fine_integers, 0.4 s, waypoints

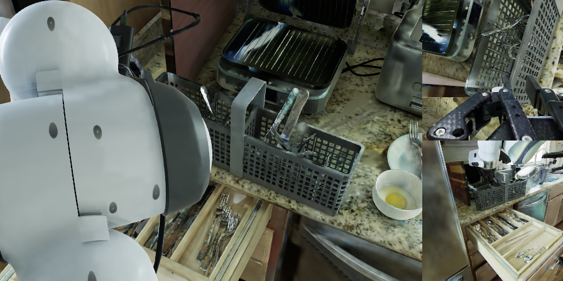R 618 197 199, 55 -47 -69, -81 -8 -59, 25. Camera -69 -119 871, 65 18 -74, 26 -97 0
61812,19707,19858,-19012,20640,-11970,2492

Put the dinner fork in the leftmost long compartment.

64906,17270,21903,-11011,25540,-10647,2515
